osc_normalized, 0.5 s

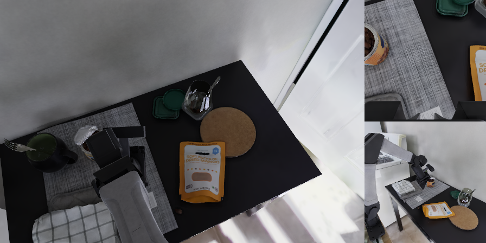R 380 35 95, 42 -18 -89, -33 -94 3, 22. Camera 152 -6 780, 44 -18 -88, -37 -93 0

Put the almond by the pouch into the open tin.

[-0.350, -0.189, -0.118, 0.077, 0.087, -0.452, 0.29]
